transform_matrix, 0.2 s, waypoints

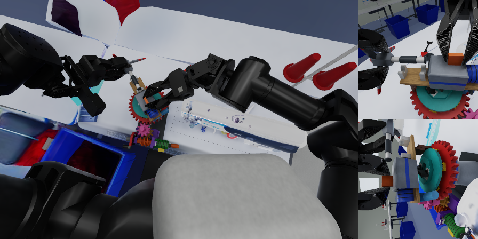R 298 208 297, -43 76 -49, -87 -49 0, 25. L 398 312 294, 57 -40 -71, -50 52 -69, 29. Camera 149 58 863, 20 5 -98, 24 -97 0
right matrix: 0.239 -0.873 -0.426 0.298 -0.422 -0.488 0.764 0.208 -0.874 -0.003 -0.485 0.297; gripper: 0.025
left matrix: -0.651 -0.498 0.573 0.398 -0.753 0.520 -0.404 0.312 -0.097 -0.694 -0.713 0.294; gripper: 0.029

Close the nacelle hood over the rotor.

right matrix: 0.238 -0.873 -0.425 0.298 -0.424 -0.488 0.763 0.208 -0.874 -0.001 -0.487 0.297; gripper: 0.011
left matrix: -0.650 -0.496 0.576 0.400 -0.754 0.519 -0.403 0.313 -0.099 -0.696 -0.711 0.290; gripper: 0.015
